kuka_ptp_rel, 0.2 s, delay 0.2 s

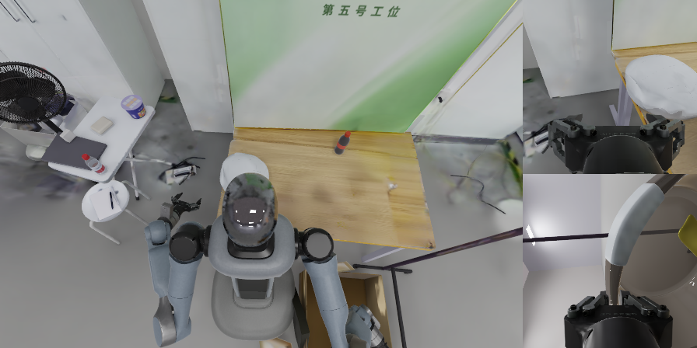R joints -134 75 55 86 -120 27 -77, -445 -649 62, -75 -65 -14, 16 3 -99, 17. L joints 108 -80 -73 -135 -15 34 44, 305 328 143, 79 -23 -57, -26 -96 2, 103. Camera -176 -24 1310, 47 0 -88, 3 -100 2

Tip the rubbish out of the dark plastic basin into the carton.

R: PTP_REL {A1 10.43, A2 4.33, A3 6.59, A4 -11.46, A5 -14.06, A6 5.58, A7 -0.47}
R: GRIP(0.0)
